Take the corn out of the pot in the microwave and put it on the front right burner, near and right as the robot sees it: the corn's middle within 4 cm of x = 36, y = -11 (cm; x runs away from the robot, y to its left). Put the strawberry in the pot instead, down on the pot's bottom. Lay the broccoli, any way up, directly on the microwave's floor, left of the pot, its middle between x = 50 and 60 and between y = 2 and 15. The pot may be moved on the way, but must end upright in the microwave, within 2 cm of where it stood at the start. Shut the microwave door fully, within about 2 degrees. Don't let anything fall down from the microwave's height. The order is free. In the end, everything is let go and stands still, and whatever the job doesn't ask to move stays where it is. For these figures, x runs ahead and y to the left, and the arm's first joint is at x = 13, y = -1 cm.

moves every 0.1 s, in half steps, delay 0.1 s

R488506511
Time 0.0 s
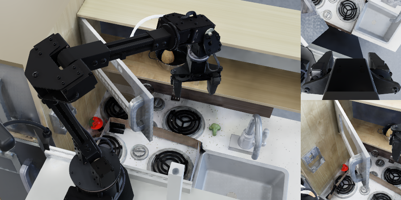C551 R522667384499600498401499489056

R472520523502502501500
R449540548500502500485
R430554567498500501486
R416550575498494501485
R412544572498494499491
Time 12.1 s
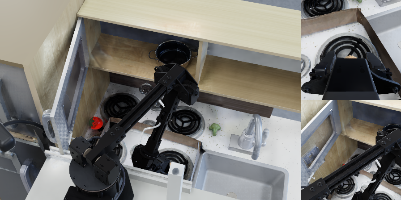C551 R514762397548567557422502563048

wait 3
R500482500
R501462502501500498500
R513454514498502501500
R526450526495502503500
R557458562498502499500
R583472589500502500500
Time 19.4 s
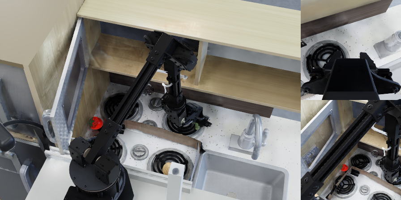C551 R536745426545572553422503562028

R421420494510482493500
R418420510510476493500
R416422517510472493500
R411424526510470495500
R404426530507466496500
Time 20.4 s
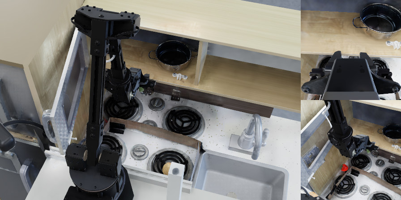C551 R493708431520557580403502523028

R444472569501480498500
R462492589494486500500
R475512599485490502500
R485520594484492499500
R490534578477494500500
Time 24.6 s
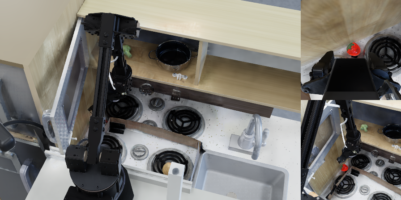C551 R463742433455585528440495420053

R482570520500450477500
R485550514501466484500
R491532508501480490500
R497514503499492496500
R498504501
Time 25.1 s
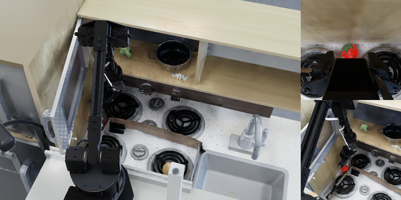C551 R460754437462591514471503404053

R500500500
hold
hold
R498512501
R497526503
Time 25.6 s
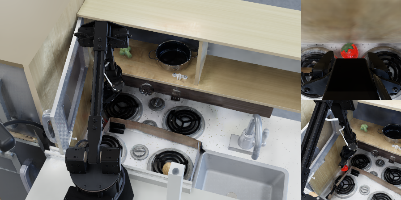C551 R460755437462591514471502404053

R493546502498498499500
R489560501
R490558497498498499500
R492550493
R495532496
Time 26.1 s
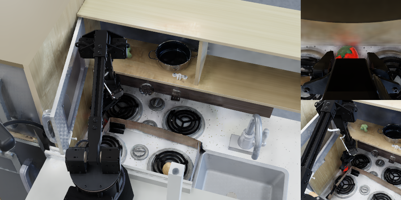C551 R458766438462592513473502404053

R497520497500498500500
R499510498500500500494
R499502502500500500494
R499500502500500500488
R499500502500500500488
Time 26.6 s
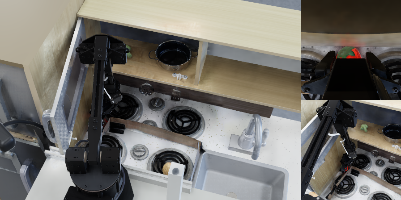C551 R457769438462592512473502404046

R499500502500500500488
R498500499500500500488
R499500498500500500488
R500500500500500500488
R501502498500500500494
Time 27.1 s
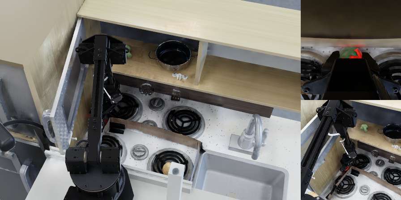C551 R457769438462592512473502404034

R500500500499500502494
R506482502500502500494
R512464503500504500504
R517442499500506500500
R521418506504508501500
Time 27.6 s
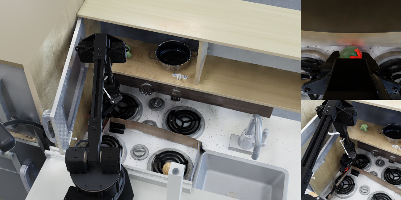C551 R457767436462592511473500404034

R518424511506506502500
R516440509504506499500
R513466506
R508482507
R509490505
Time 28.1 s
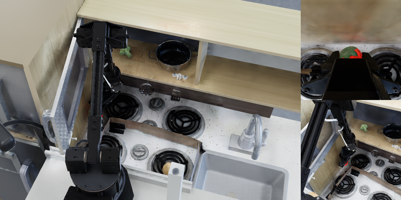C551 R459755436462592513471501404034

R510492503
R509492505
R508492507
R507494506
R504496501
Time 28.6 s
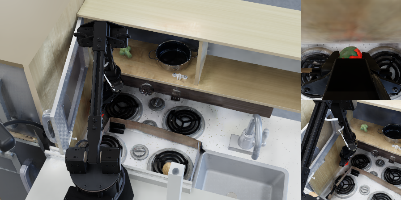C551 R459755437462592513470502405034

R502498501
hold
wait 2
R500490494499510510500
R500478485497522518500
R514458475495542526500
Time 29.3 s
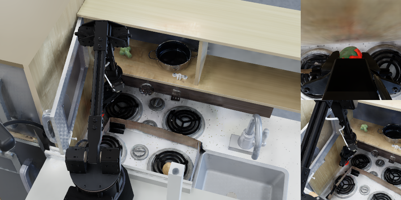C551 R460753436460591515464500407034

R523442471495558530500
R537436473499566527500
R545434475501570525500
R553434482507570519500
R560434488512568510500
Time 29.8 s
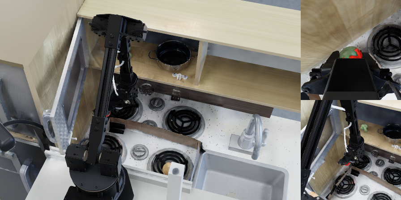C551 R466741429452581534425483436034

R567432492516566503500
R572428496518562495500
R577422501522558488500
R577418501523556484500
R579412502526552481500
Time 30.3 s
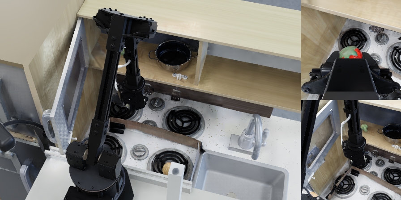C551 R483724426482573566402487488034

R576406503527548479500
R573414515525544480500
R569422526522538481500
R562444543518528487500
R555460554515520490500
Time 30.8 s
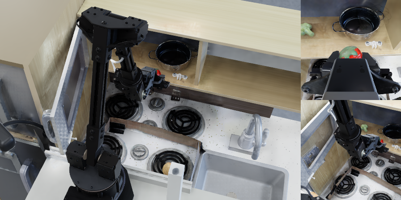C551 R502704427525558578405500531034

R549480577510510493500
R543498596506502495500
R534514591501498498500
R521530577493498502500
R510540553486498504500
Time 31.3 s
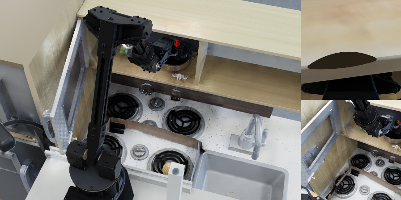C551 R516697448536549580408501540034

R501548532479496507500
R496550513479496507500
R495542509482498505500
R494532507486498504500
R492522506491496502500
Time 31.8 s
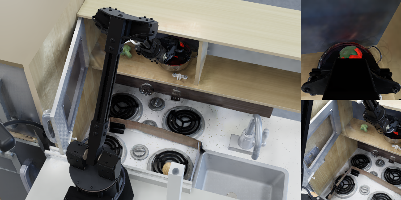C551 R518705453533561572409502541034

R492514506496496501514
R492508506498496499509
R492506506
R492508506
R492510506
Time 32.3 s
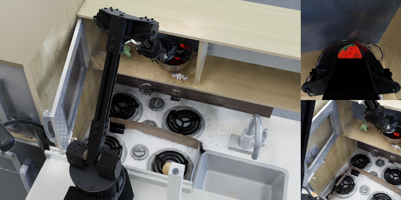C551 R518707454533563570409502541043

R492508506
R493506504
R495504503
hold
hold
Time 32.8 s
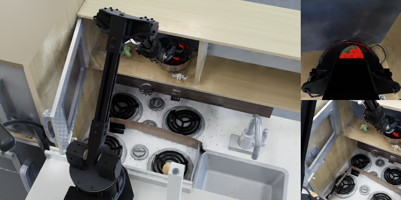C551 R518707454532564570408502540043

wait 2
R499482496507500498500
R498462491514500496500
R490444478516500494500
R479432465516500494500
R463436439511500499494
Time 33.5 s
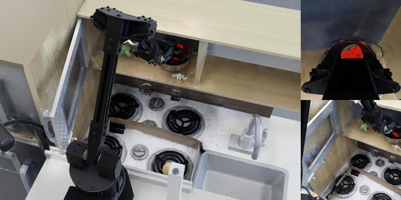C551 R516703451533559574408503539043

R445450417503496503494
R440464414495498511493
R439470422491502518495
R444470436487506523491
R447470445486508527493
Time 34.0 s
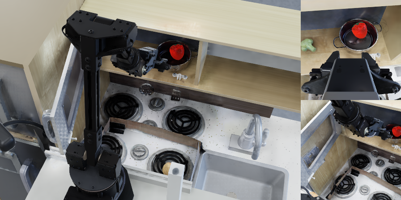C551 R502695432526566570407498537032

R450458463485514531489
R451450473482516532492
R450444473482520532488
R450442465479520529492
R448440458477524529491
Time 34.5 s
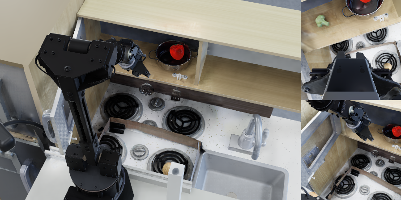C551 R490690421514585551416483551017

R446440455478526527495
R444442455481530524495
R445446453479534521495
R447452453480536517500
R446454455483540514500
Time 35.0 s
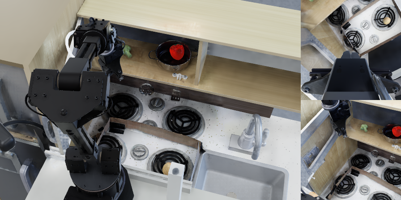C551 R476677406502598521441484579000

R448458458486542511500
R451460461488542507500
R452466463489544503504
R449468467489544501500
R442480477492538500500
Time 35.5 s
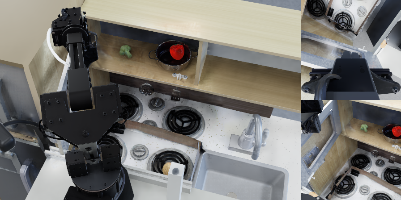C551 R463669395500600504482496598000

R433492487494534498500
R430508496498526499500
R431520501502518501500
R459544497500508500500
R484562491496502499500
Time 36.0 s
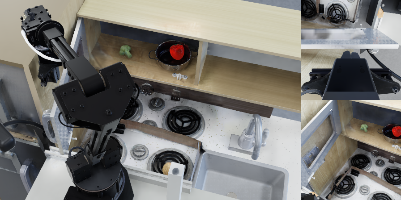C551 R448668393500600502508498600000

R501554490495504496500
R502538494
R501518498
R503508497
R503504497
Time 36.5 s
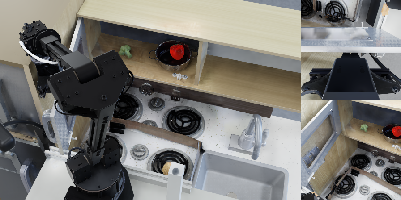C551 R446677392501600501508499600000

R501504498
R501504498
R501504498
hold
hold
hold
